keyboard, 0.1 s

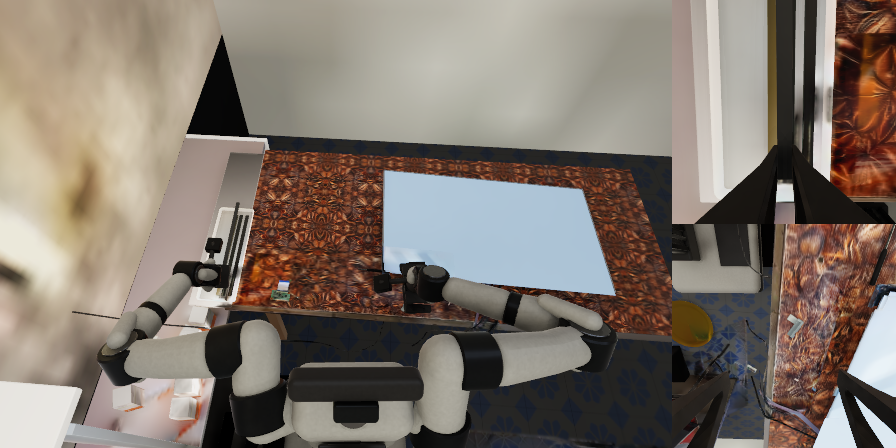R 198 1042 400, -1 100 1, -2 -1 100, 89. L -361 1149 503, 2 93 37, 100 0 -6, 11. Camera 1205, 0 86 52, 100 1 0

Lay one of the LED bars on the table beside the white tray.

R> x1 L> d14 f1 w4 x11
